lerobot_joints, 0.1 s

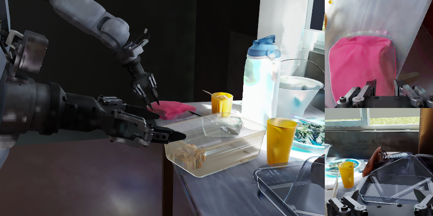R joints -98 61 70 134 41 -35 -28, 415 -323 234, 92 28 -28, 28 -96 -2, 90. L joints 130 13 -71 -104 -34 33 19, 495 409 37, 45 -1 -89, -82 -40 -41, 30. Camera 321 -835 431, 15 94 -31, 99 -16 1
{"right_j1.pos": -98.3, "right_j2.pos": 61.3, "right_j3.pos": 70.4, "right_j4.pos": 133.9, "right_j5.pos": 40.9, "right_j6.pos": -35.2, "right_j7.pos": -27.8, "right_grip.pos": 100, "left_j1.pos": 130.4, "left_j2.pos": 12.5, "left_j3.pos": -71.5, "left_j4.pos": -103.9, "left_j5.pos": -34.4, "left_j6.pos": 33.4, "left_j7.pos": 18.5, "left_grip.pos": 33}

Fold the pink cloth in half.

{"right_j1.pos": -98.3, "right_j2.pos": 61.3, "right_j3.pos": 70.4, "right_j4.pos": 133.9, "right_j5.pos": 40.9, "right_j6.pos": -35.2, "right_j7.pos": -27.8, "right_grip.pos": 100, "left_j1.pos": 131.7, "left_j2.pos": 13.9, "left_j3.pos": -71.5, "left_j4.pos": -103.8, "left_j5.pos": -35.6, "left_j6.pos": 33.9, "left_j7.pos": 16.5, "left_grip.pos": 33}
